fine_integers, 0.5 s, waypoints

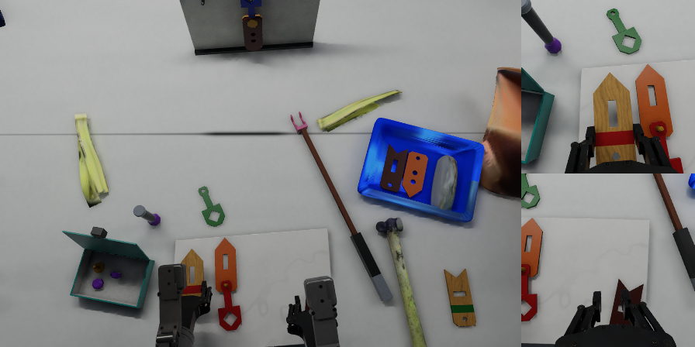R 430 -63 128, 58 10 -81, 16 -99 0, 24. L 450 169 81, 59 5 -81, 8 -100 0, 47. Camera 451 8 864, 30 3 -95, 2 -100 -2
43006,-6337,12756,-29278,-2379,-9555,2438,44982,16895,8106,-29615,-1233,-9677,4678

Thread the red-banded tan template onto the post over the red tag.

43016,-6347,12652,-29375,-2240,-9625,2478,46638,13550,8143,-29600,-1241,-9691,236
